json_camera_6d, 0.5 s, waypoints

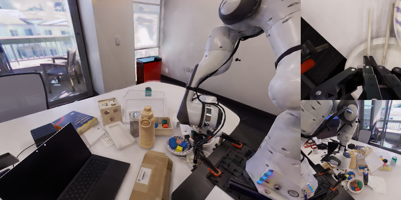R 232 314 754, -12 97 20, 11 -19 98, 4. Camera 667, 1 -88 -48
{"arm": {"position": [0.232, 0.314, 0.754], "rotation": [-0.987, -0.136, 0.080, 0.106, -0.190, 0.976], "gripper": 0.004}}

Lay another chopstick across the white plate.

{"arm": {"position": [0.231, 0.314, 0.752], "rotation": [-0.986, -0.141, 0.083, 0.109, -0.186, 0.977], "gripper": 0.002}}
